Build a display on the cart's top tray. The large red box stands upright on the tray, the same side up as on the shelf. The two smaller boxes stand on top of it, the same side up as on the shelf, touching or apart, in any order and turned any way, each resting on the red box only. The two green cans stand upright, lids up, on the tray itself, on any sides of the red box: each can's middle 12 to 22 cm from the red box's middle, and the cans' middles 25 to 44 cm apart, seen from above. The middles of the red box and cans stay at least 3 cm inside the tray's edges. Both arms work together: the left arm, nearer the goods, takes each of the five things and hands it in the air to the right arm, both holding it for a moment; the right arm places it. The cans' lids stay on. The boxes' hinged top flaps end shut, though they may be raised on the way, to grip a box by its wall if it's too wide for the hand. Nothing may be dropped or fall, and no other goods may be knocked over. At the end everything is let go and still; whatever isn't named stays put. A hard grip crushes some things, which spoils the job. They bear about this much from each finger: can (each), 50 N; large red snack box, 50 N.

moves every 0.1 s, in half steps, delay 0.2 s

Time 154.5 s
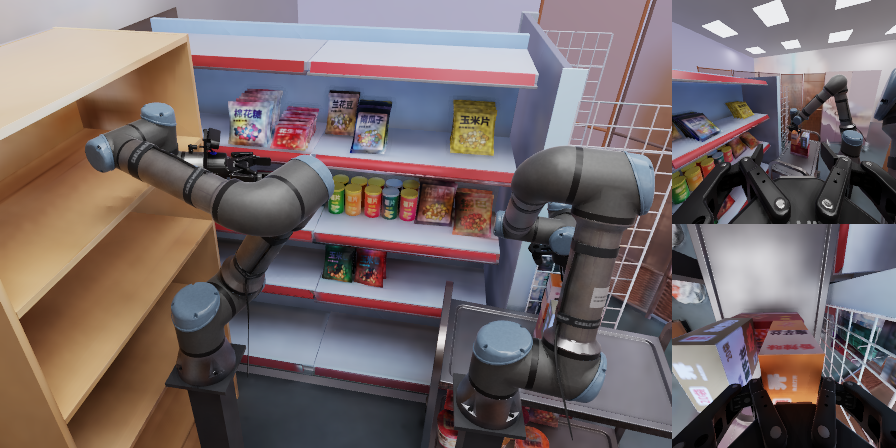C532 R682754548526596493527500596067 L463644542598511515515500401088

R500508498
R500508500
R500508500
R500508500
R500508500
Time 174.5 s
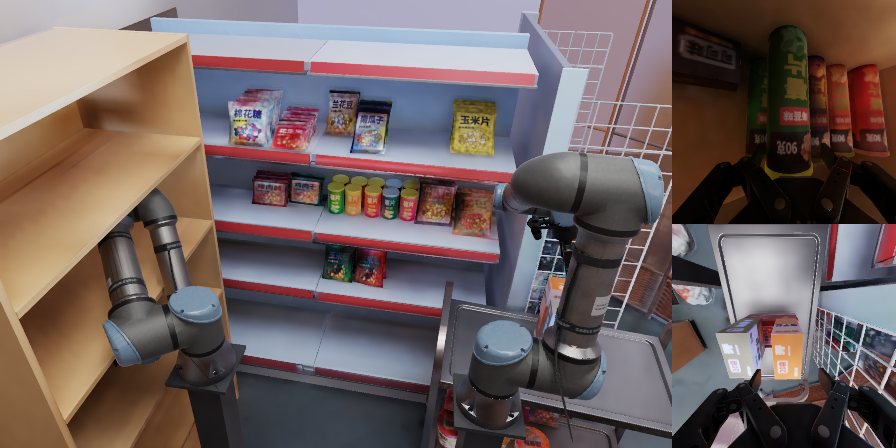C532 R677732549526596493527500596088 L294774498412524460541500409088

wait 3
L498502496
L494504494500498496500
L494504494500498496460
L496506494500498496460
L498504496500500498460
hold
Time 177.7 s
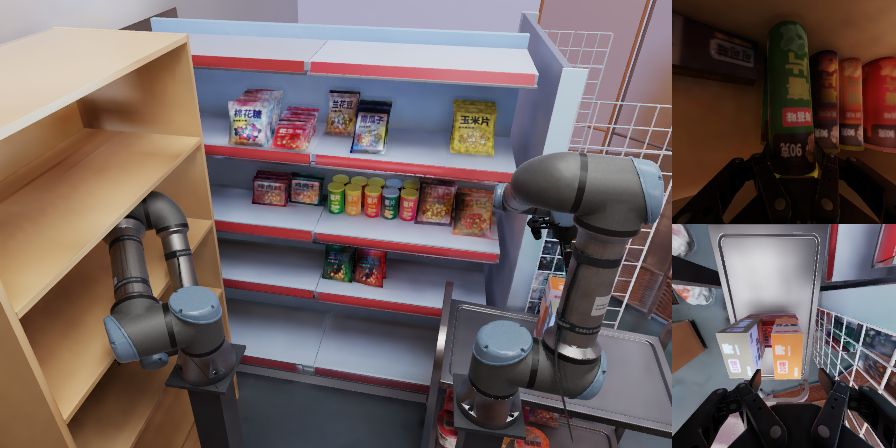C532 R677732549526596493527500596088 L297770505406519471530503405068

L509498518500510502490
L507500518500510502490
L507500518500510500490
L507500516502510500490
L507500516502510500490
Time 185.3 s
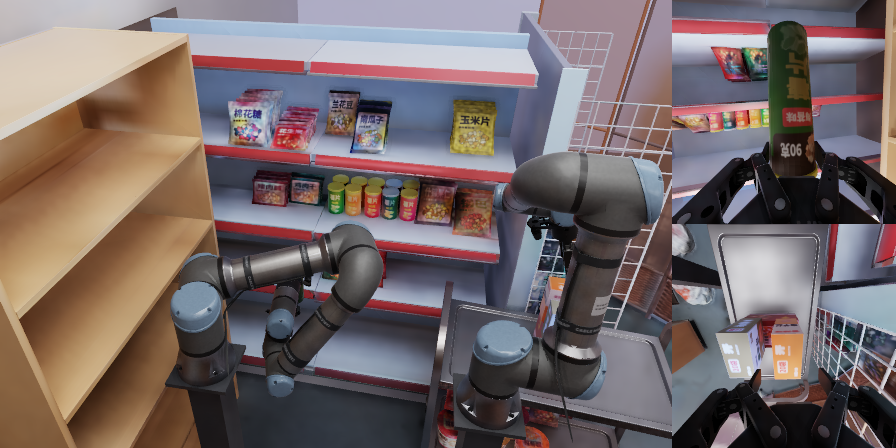C532 R677732549526596493527500596088 L467756590506505600400494506068

L721472473492544502490
L776456454488556503490
L726462458490546503490
L755446439490554505490
L778430414488560505490
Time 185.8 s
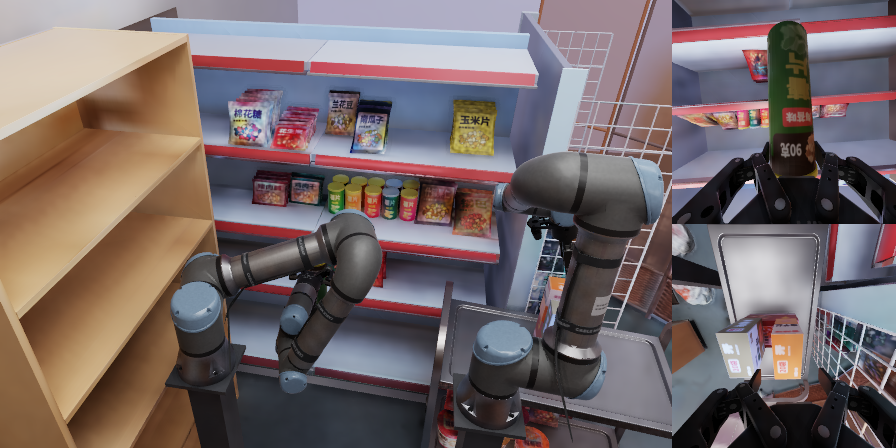C532 R677732549526596493527500596088 L496752587525509596404494526068

L727440426490548505490
L755420399490558505490
L686438420492542502490
L715414391490552505490
L731392362488560505490
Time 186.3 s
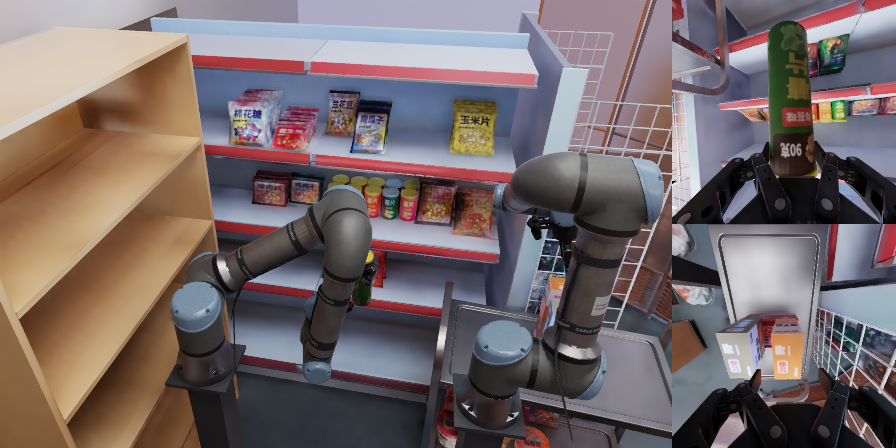C532 R677732549526596493527500596088 L532743576550514585414494551068

L688408382490550505490
L699386356490556505490
L690372336488558505490
L647396366492548504490
L641384353490550505490
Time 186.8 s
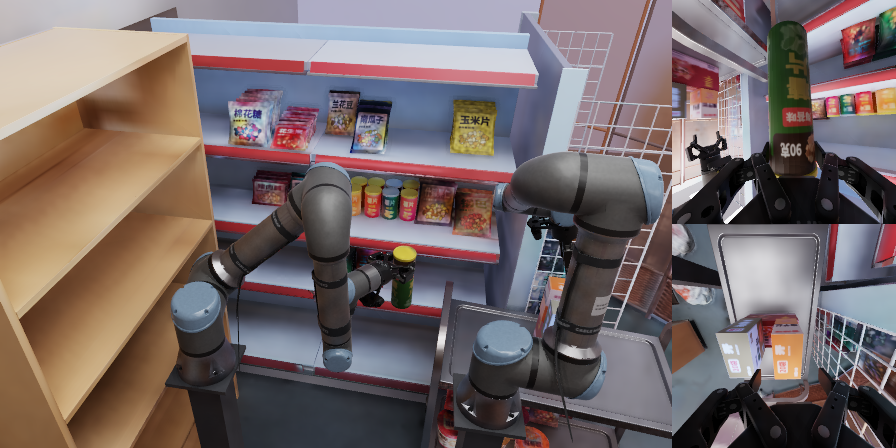C532 R677732549526596493527500596088 L562728558571519568432496573068

L625380349490550505490
L610378348490548505490
L591388361492544504490
L567412390494534504490
L540442426496522502490
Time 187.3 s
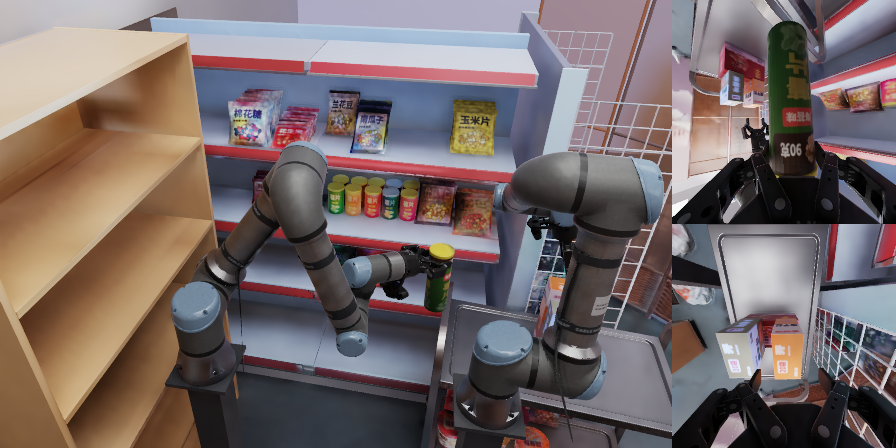C532 R677732549526596493527500596088 L582710536585524546453499588068

L524466455498512502490
L511482475498506500490
L505492488
L504498494
hold
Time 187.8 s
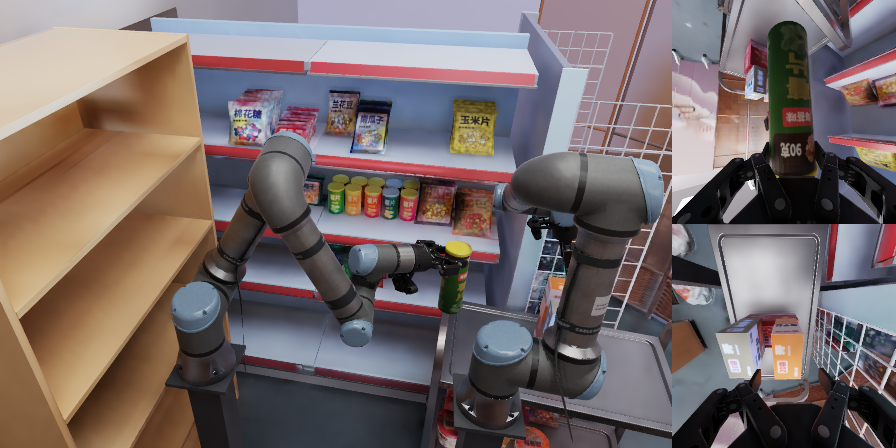C532 R677732549526596493527500596088 L587703527589525538461500592068

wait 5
R496502502500498500500
R482508503494490506500
R462516504487480513500
R434526505477466523500
R406532505468454534500
R380536502458442544500
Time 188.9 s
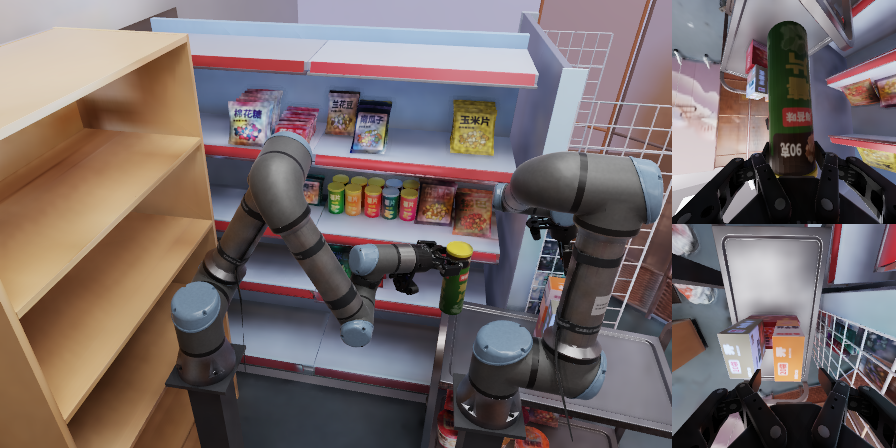C532 R674733549524597491522504597088 L588703526589525537461500592068

R356536495453432554500
R335530488447424565500
R319522481446420575500
R306508474444420581500
R300494468446420589500
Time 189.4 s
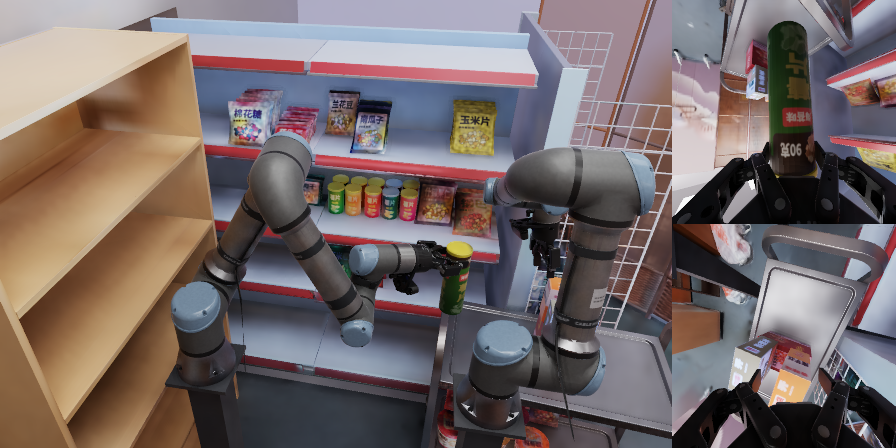C532 R654739549504596473485528595088 L588703526589525537461500592068

R298476464447424593500
R300462462451430595500
R306448464453438595500
R316438467457448592500
R328430471460456588500
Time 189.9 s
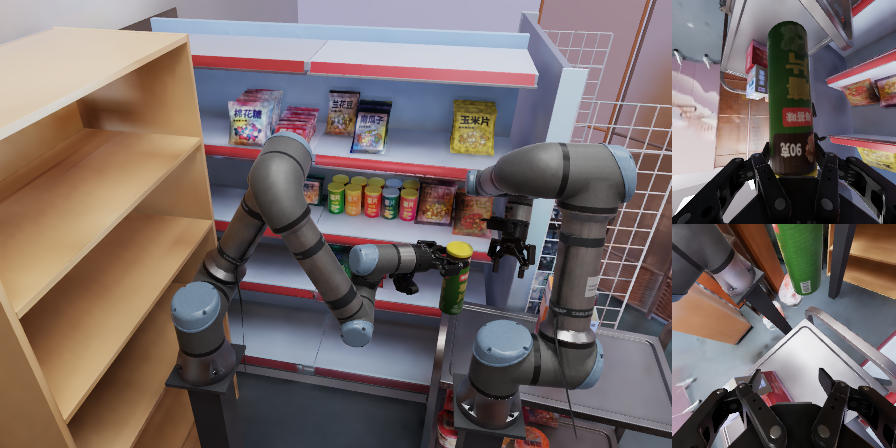C532 R625736544479580444436532570088 L588703526589525537461500592068

R345428478464466580500
R363430483470472572500
R383436488475480561500
R406446493480486549500
R432460497486492537500
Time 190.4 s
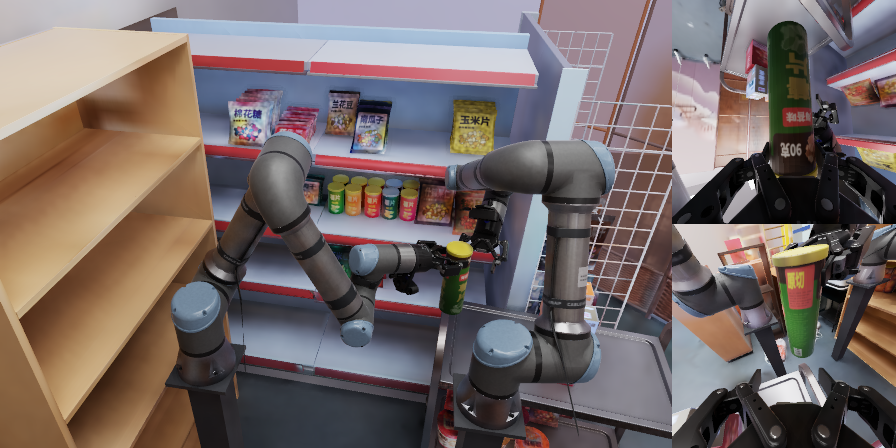C532 R601726540464555424414511549088 L588703526589525537461500592068

R456474498491494522500
R474486501495498512500
R486494501498498506500
R494498500
hold
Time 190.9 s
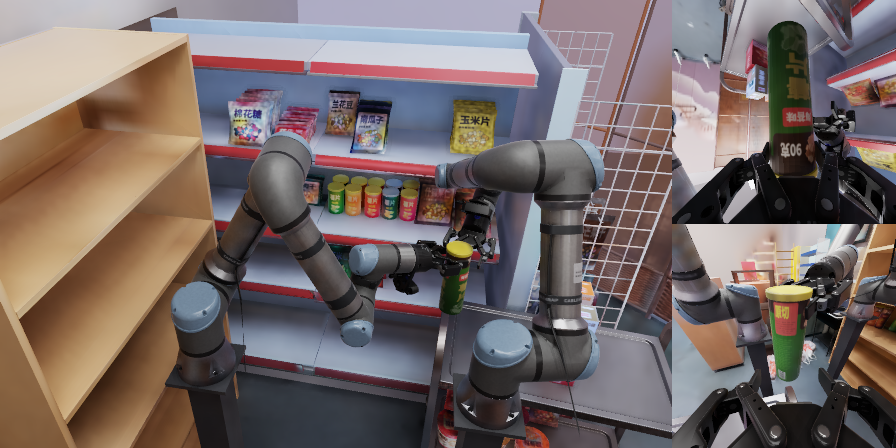C532 R593722539459544420411501546088 L588703526589525537461500592068

hold
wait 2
R495498490498500500500
R491498478
R486498467496500500500
R484496459
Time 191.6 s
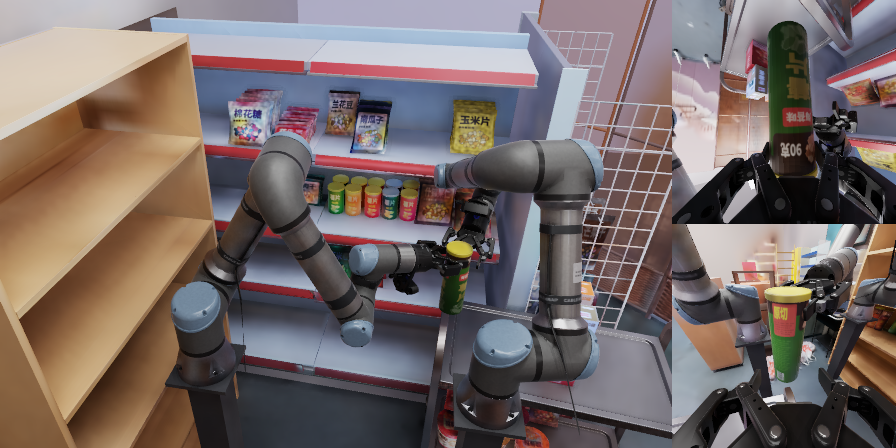C532 R592722539459544420411500545088 L588703526589525537461500592068

R484496459496500502500
R484496461
R484496463
R484498465
R484498467
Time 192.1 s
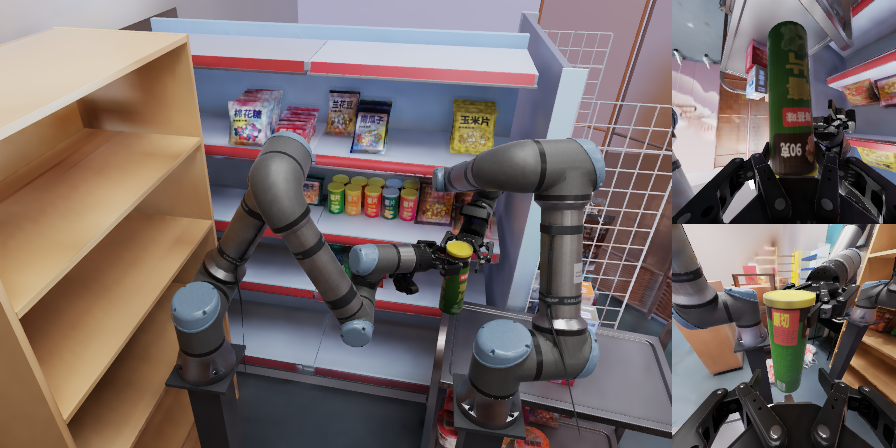C532 R590721533459542419411500545088 L588703526589525537461500592068

R486498469
R487498473
R489498477
R491498478
R491500480
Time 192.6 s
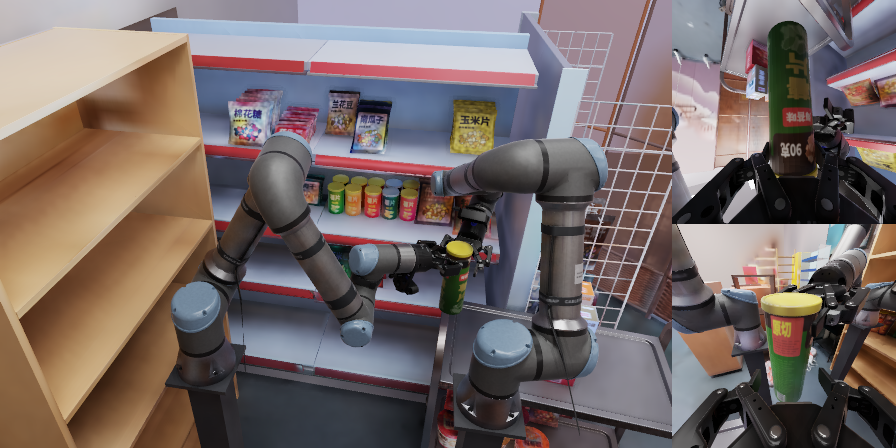C532 R587721529459541419411500545088 L588703526589525537461500592068

R493500482
R493500484
R493498484
R493498486
R493498486
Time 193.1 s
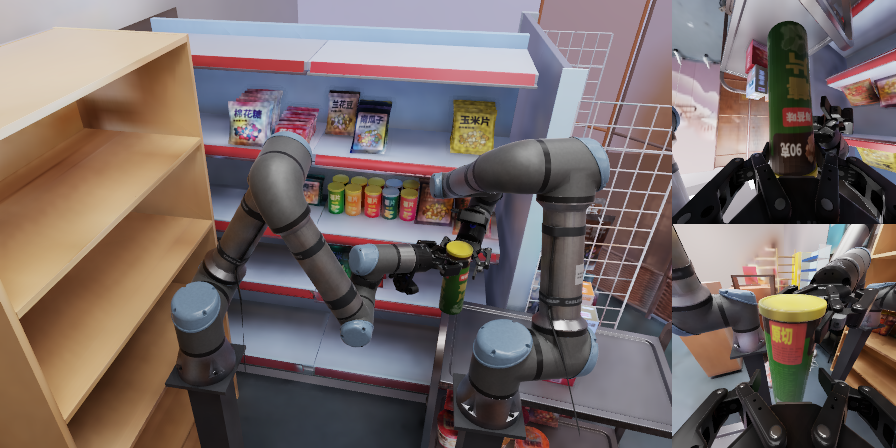C532 R586721526459541419411500545088 L588703526589525537461500592068

R493498488
R495500490
R495500490
R495500490
R497500490
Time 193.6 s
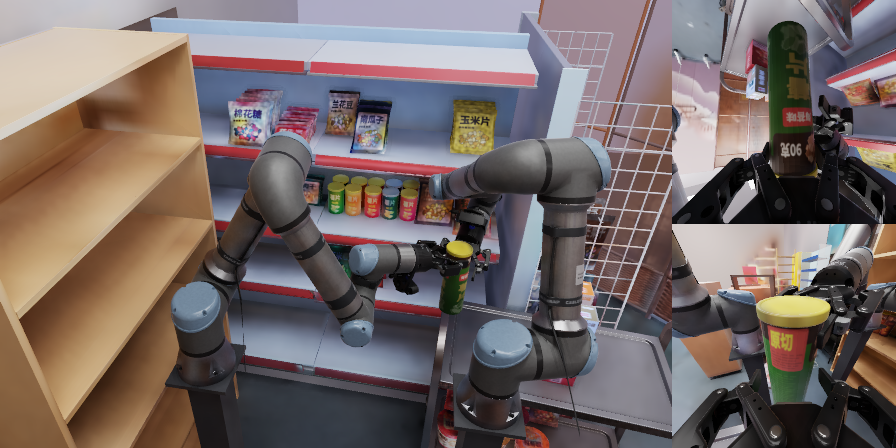C532 R585721524459541419411500545088 L588703526589525537461500592068

R498498492
R498498492
R498498492
R496500492
R496500492
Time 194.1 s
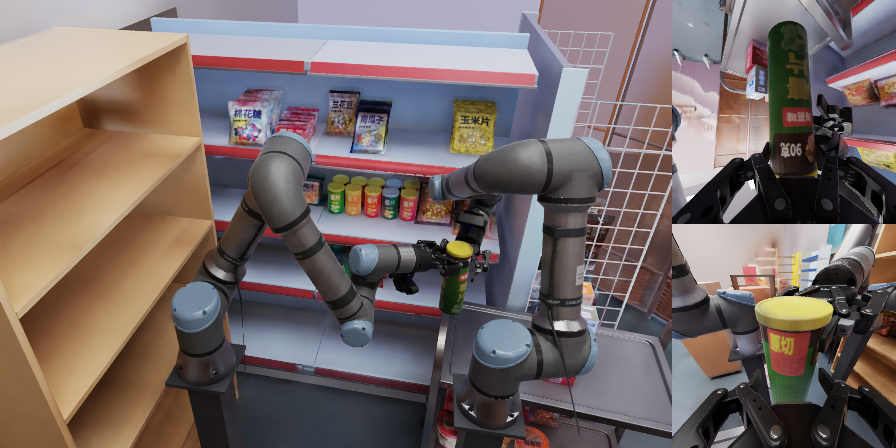C532 R585721523459541419411500545088 L588703526589525537461500592068

R496500492
R498500492
R498500494
R500500496
R500498496500500498460
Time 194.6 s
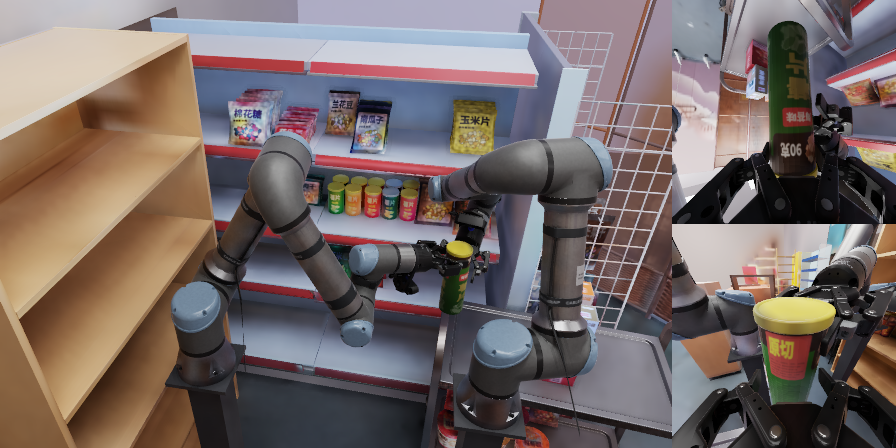C532 R584721522459541419411500545088 L588703526589525537461500592068

R500498498500500498460
R500498498500500498460
hold
R500500500500500500460
R500500500500500500460
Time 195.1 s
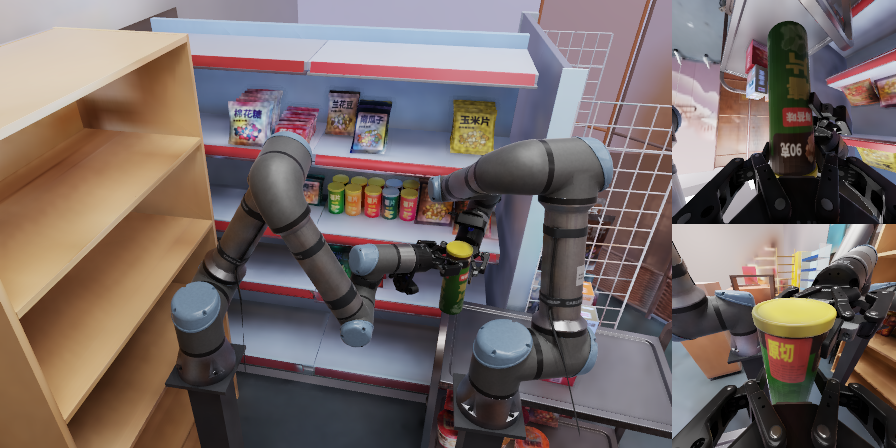C532 R584721522459542419411501545068 L588703526589525537461500592068

R500500500500500500460
R500500500500500500460
hold
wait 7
L498498500502500500520
L498498500502500500520
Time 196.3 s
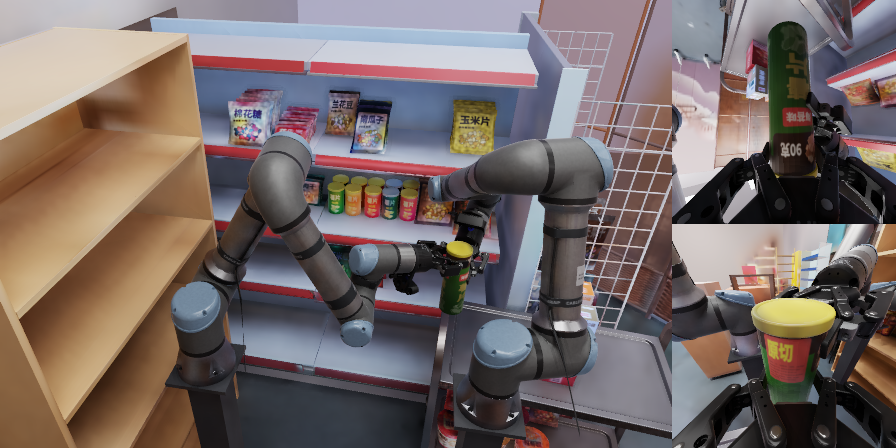C532 R584721522459542419411501545068 L588703526589525537461500592068

L498500500502500500520
L498500502500500500520
L500500500500500500515
hold
hold
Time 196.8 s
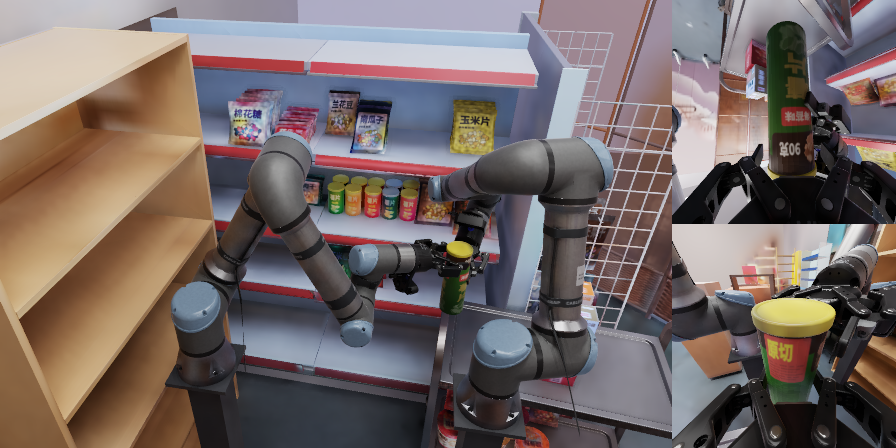C532 R584721522459542419411501545068 L587703526589525538461500592088

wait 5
L467474486
L434448471
L402424459
L381408450
L402426461
L430448471
L459470484
